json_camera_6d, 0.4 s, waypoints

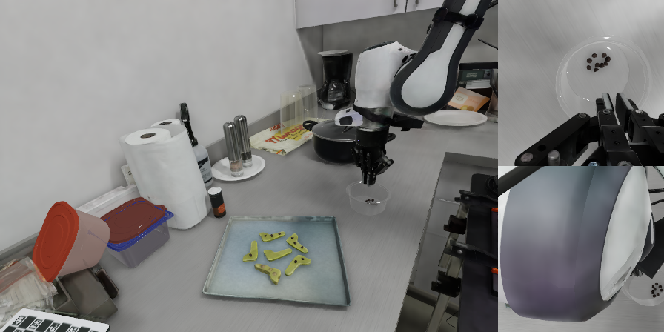R 330 40 700, 15 88 44, 34 37 -86, 12. Camera 488, -13 -88 -45
{"arm": {"position": [0.330, 0.040, 0.700], "rotation": [0.930, -0.280, 0.239, 0.335, 0.374, -0.865], "gripper": 0.012}}

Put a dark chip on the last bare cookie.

{"arm": {"position": [0.334, 0.050, 0.716], "rotation": [0.927, -0.271, 0.259, 0.349, 0.377, -0.858], "gripper": 0.012}}
